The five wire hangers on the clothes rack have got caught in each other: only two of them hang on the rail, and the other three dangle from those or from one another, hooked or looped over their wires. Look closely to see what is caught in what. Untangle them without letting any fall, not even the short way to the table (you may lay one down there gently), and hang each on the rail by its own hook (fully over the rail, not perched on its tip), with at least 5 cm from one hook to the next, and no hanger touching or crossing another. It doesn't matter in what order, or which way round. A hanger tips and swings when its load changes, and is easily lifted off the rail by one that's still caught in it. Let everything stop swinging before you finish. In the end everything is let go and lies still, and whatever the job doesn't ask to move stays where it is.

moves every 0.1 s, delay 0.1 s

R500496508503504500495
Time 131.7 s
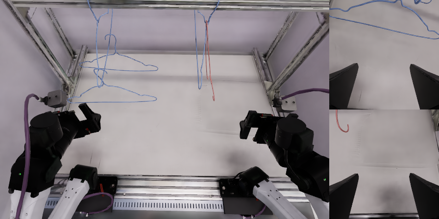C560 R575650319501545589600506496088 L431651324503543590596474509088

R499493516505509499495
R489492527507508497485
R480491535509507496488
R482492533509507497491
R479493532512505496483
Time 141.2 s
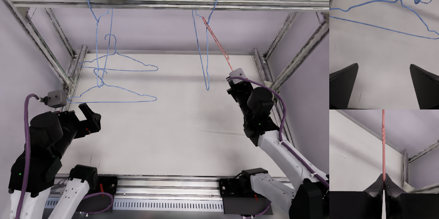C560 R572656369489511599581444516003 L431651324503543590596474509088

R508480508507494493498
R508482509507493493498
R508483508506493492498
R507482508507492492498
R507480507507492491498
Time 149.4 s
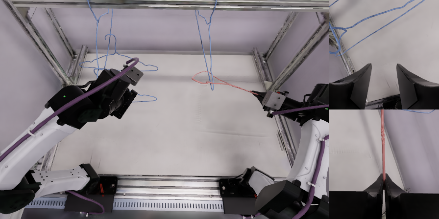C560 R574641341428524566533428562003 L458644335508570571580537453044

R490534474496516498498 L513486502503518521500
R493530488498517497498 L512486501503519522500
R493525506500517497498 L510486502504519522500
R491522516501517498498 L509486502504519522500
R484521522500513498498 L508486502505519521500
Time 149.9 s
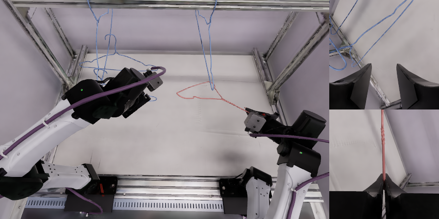C560 R568651331441528576537425555003 L466641336510571569558553438044

R481517525501511496498 L509486502506519520500
R488512523501510497498 L505487502505515516500
R489513527501511495498 L505487502505514516500
R487515530500511494498 L506487503506513515500
R486514528501509494498 L505488502505512513500
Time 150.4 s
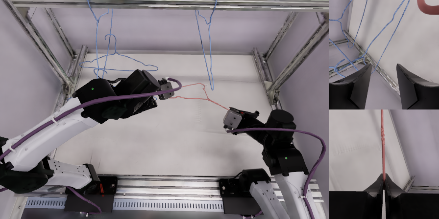C560 R557658337445532577535425556003 L471638337512571570533564430044

R485513524501507495498 L508488502506515515500
R492509521503508496498 L510485503507517516500
R496502515504506497498 L514484503509520516500
R496499509504503499498 L515484504509521516500
R500497505504503500498 L516484505510521515500
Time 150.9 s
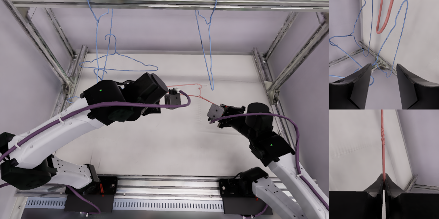C560 R552664343451539578532425558003 L476636337515570570506570429044

R500497504504502500498 L516485505510520514500
R498497503504501500498 L514487505509516512500
R497497502504500500498 L512489504508514510500
R497499501503499500498 L510492504507512509500
L510493504507511508500
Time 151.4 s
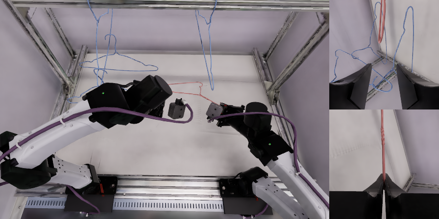C560 R552663345452538580533424556003 L482633338521566572482575436044

L510495503506510508500
L510498502506510508500
L510499501505510508500
L507500501504507506500
L504499501503505504500
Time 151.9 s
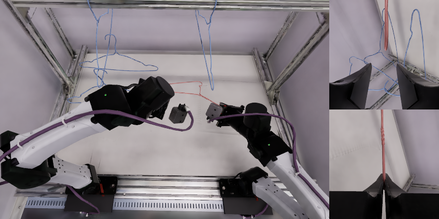C560 R551663345452536580533423555003 L485632339525564572468576443044

L502500500502503502500
hold
hold
hold
hold
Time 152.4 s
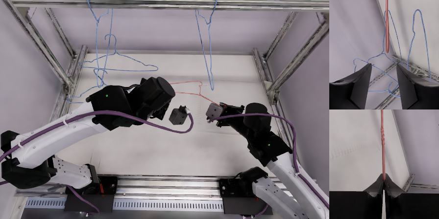C560 R551663345452536580533423555003 L486632339525564573464576446044

L499498499
L499498499
L498497500
L498498500
L501498502501499497500
L504499504501500496500
L506506508501500495500
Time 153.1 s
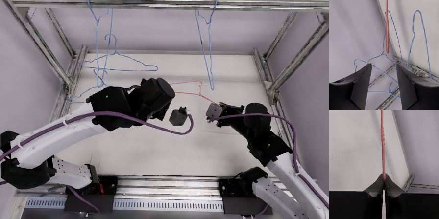C560 R551663345452536580533423555003 L486632339526563573464576446044

L507511512500499495500
L506515514499499496500
L506515515499499497500
L505511512
L506510512499500498495
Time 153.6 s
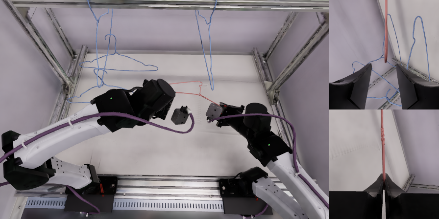C560 R551663345452536580533423555003 L488636342528562573467578447044

L506509512499500498495
L505510513
L505512512
L506512511
L506513511498501501500
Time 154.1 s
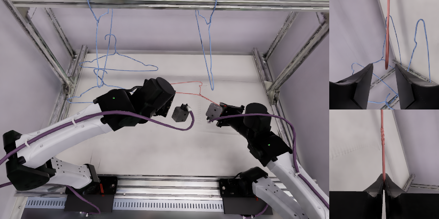C560 R551663345452536580533423555003 L489638345529561574469579447039

L505513510497500501500
L504513509497500502500
L503513508497500502500
L502511507497500502485
L502510506497500501485
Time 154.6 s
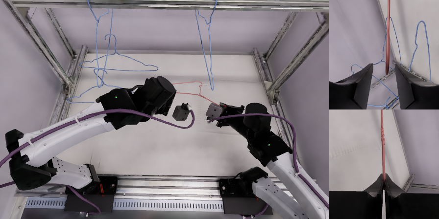C560 R551663345452537580533423555003 L489639346528561574468579447037

L502510505497500501489
L503509505
L503509505
L502508504
L502505502499500501475
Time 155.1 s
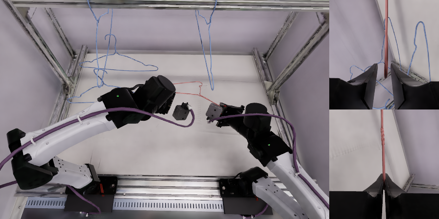C560 R551663345452537580533423555003 L489641347528563573467577446024

L501501500500500500475
L500499500500500500485
hold
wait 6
R500500500500500500540
R500500500500500500540
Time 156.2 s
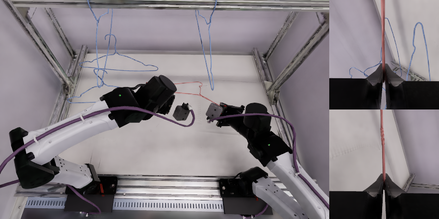C560 R552663345453536580533423555005 L490642348527564572466576445004

R500500500500500500535
L500498500
L500498500
L500498500
L500497500
R502498496 L500498500
R504497492 L500498500
R509494484 L500498500
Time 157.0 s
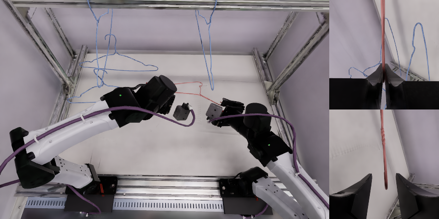C560 R552663344453536580533423554042 L490642348527564572466576445004

R512492479 L500498500
R511494480
R510496482
R507496484497498500500
R506495486497498500500
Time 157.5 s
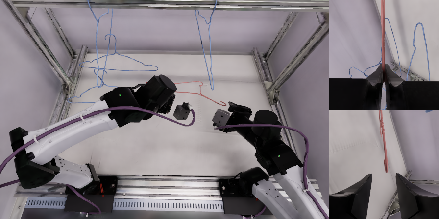C560 R556660338453534581534422552042 L490642348528563572467577445004

R505491487
R502487489
R501487491
R502487492
R503487491
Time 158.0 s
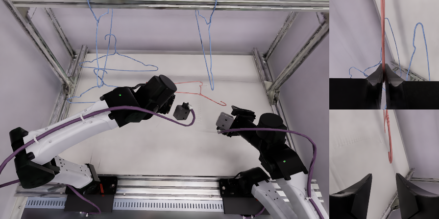C560 R558661334453537580533423555042 L490642348528564572467577445004

R503487491
R501487493
R499488495
R499489497
R499489498
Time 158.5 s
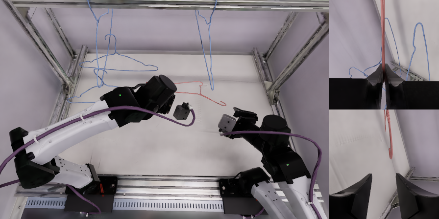C560 R559660332453537580533423555042 L490642348528564572467577445004

R499488498
R499488499
R499489499
R499493499
hold
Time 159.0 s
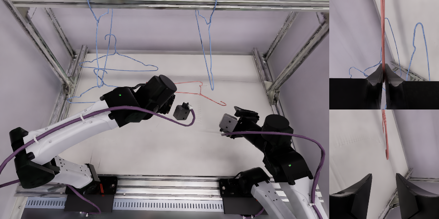C560 R559657332452535580533423554042 L490642348528564572467577445004

hold
hold
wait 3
L487503496499496497497
L475506493498493495497
L461509488498489492497
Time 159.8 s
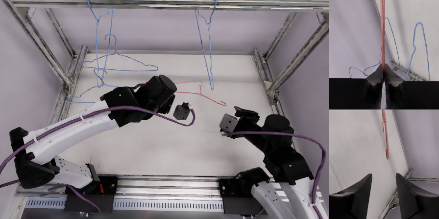C560 R559657332452536580533423554042 L489642347527564572468577445004

L451510486498486489497
L451508486498485488497
L453508486497484487497
L454511485497483487497
L459514486496485489497
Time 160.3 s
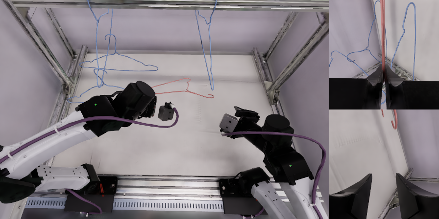C560 R559657332452536580533423554042 L474643343524561575486579440003

L461511483496484488497
L464506482496483486497
L470502479496480484497
L473501477495479482497
L480499477495478481497
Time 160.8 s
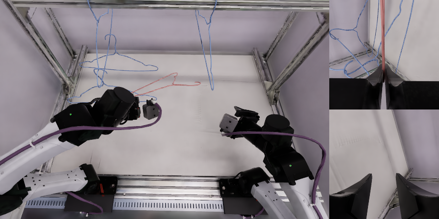C560 R559657332452536580533423554042 L461643337520560578512577438003

L486495477496478480497
L491489478498479478497
L491487480500478478497
L492487482500478478497
L493486483500478478497
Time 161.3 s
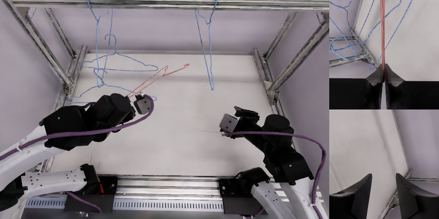C560 R559657332452536580533423554042 L458640329516559579543568441003

R499498501499503501500 L496484486501478477497
R497497501498505503500 L498484489501477477497
R493493503495510508500 L500485492502478478497
R491490504492515513500 L501485494502479479497
R491489506490520516500 L502483497503480479497
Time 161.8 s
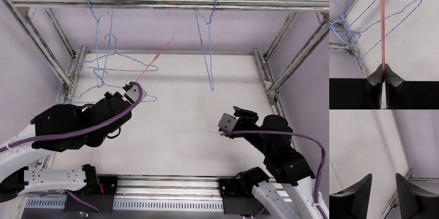C560 R556656331452535580536425555042 L459633324514554583572552454003

R493489508490523518500 L504481499504480478497
R495488509490526520500 L505479502505480478497
R496487509491527522500 L506479505506481479497
R495485509493527523500 L506479510505482481497
R494485508494526523500 L506480514505484483497
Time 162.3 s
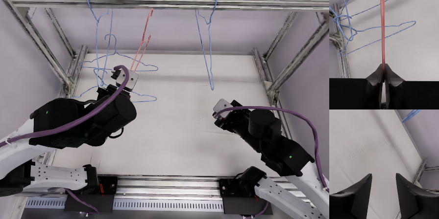C560 R551651333461538584559440554042 L463626324510548587591530473003

R493485507496525523500 L506482521504485485497
R493484507497524523500 L507484527504485485497
R492484507498524524500 L508486532503486486497
R491483507499524525500 L511487532503489486497
R490482507501523525500 L511491530500493489497
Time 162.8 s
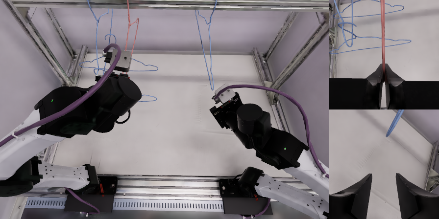C560 R547646334474535590583460540042 L466620332502543590599514491003

R489482507502522525500 L510495528498497492497
R490481511503522525500 L509499524497500495497
R490479514505522526500 L508504520496503498497
R492481516505519522500 L508510512497504499497
R494484514505516518500 L508514507498504499497
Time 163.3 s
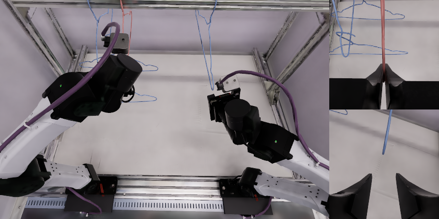C560 R542641337486529595597483520042 L467619341498545589600506499003

R497490510504511512500 L507520503499504500497
R500491506503507508500 L505526501499504500497
R500494503503505505500 L502525503501503500497
R500496502502504503500 L502521505504502498497
R501497502501503502500 L502520511508502498497
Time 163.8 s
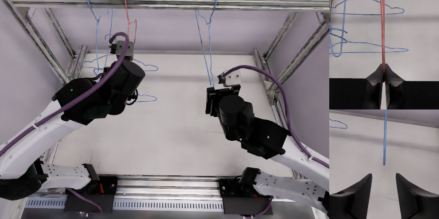C560 R540638340491525596599493511042 L468627342500547588600507496003

R500499501501503501500 L503521515510501498497
L502520518512501499497
L502517519512500499497
L502512516510500499497
L501509514509500499497
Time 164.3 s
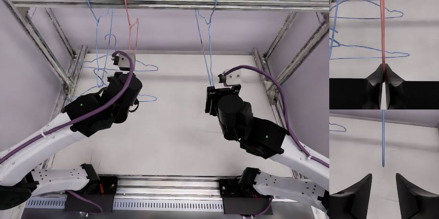C560 R541638340494524597600494508042 L468637346502539592600506496004

L500508512508500500497
L499508510507500500497
L498508509506500501497
L498506507505500501497
L498506507505500501497
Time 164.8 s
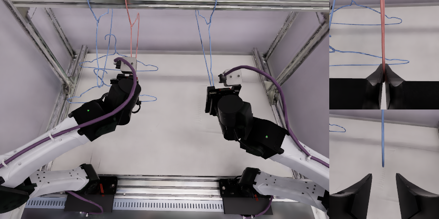C560 R541638340494524597600495507042 L469640349502532595600505496004

L497507506505500501497
L497508506505500501497
L496506505504500501497
L496505503
L496504502
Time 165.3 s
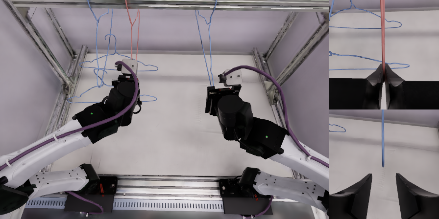C560 R541638340494524597600495507042 L470642351503528596600504496004

L496503501
L496503500
L496503500
L497502500
L498502500
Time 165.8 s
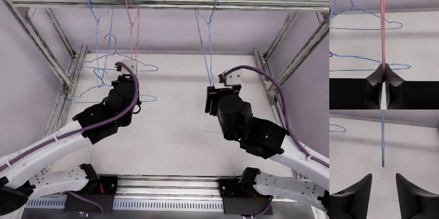C560 R541638340494524597600495507042 L469642352502527596600505496004

L499502500
L500502500
L500502500
L500502500
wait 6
R496497504502498502500 L500502499499500500533
R493494508504497503500 L500501499499500500533
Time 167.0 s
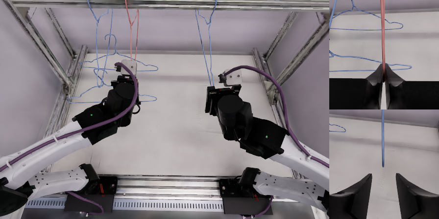C560 R540637340494524597600495507042 L469642352502526597600506496005

R492496515506496504500 L500501499499500500528
R493501520507497503500
R497508524505499501500
R498510524503499499500
R499508522502500499494 L494505490498498501500
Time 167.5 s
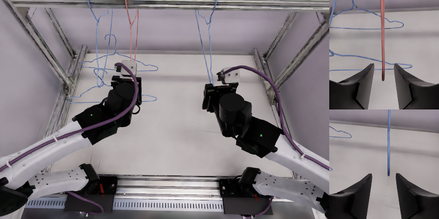C560 R538638345490519598599498510042 L468643351502527596600506496035

R501507519501500499494 L488510480495495503500
R503506514500501499494 L487509466494496503500
R504506510 L490506455493497502500
R505505507500501498500 L492502456493499502500
R504504505500501499487 L495494456492500500500
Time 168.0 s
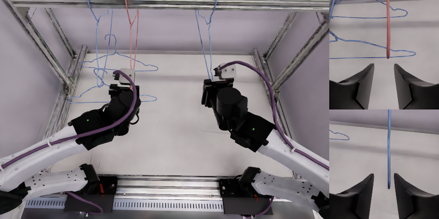C560 R538640350491519598599497510036 L467646342500533594600508497035

R504504505500501498488 L496489458491501498500
R504504504500501499467 L498487454489502498500
R504503504500501499475 L497489453487502499500
R505503504500502499484 L494497467490499502500
R506504501499502498500 L492500476493498503500
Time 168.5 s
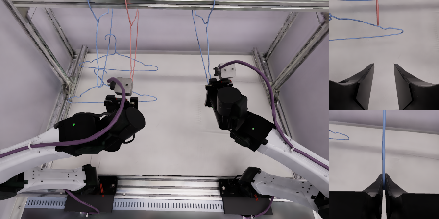C560 R538640351491519598599497510004 L470640325509544589599501489035

R505506499497503498500 L492501483495498503500
R505505496495503497500 L495497488497499502500
R506504493494504497497 L498495493
R506500490492505497497 L497497497
R506498487491506497497 L499498498
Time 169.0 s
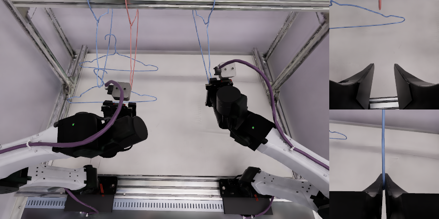C560 R539640351492521597600496509004 L468641320507550586600501491035

R504495486490506497497 L500497499
R503492485491505497497 L501496499
R504491486491505498497 L501496499
R504491486492505498497 L501497500
R503490486492505498497
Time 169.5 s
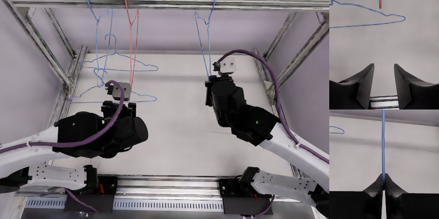C560 R538637348496530595600494506004 L468641320507551586600502491035

R503488486493505498497
R503487486493505499497
R504487486494505499497
R505486486494505499497
R505486487494505499497
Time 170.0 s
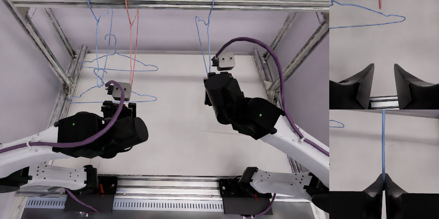C560 R537633345499538593600494504004 L468641320507550586600502491035

R505484487495505499497
R504484487495506499497
R504483488496506499497
R505483489496506498497
R506481490497505498497
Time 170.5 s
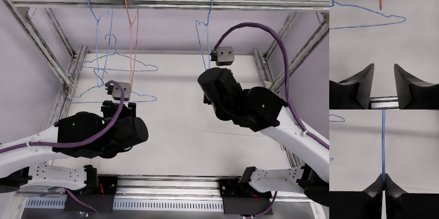C560 R535629341501545589600494502004 L468640320507550586600502491035

R507479491498505498497
R507475493499504499497
R506472495501504499497
R506469497503504500497
R506468499505504502497
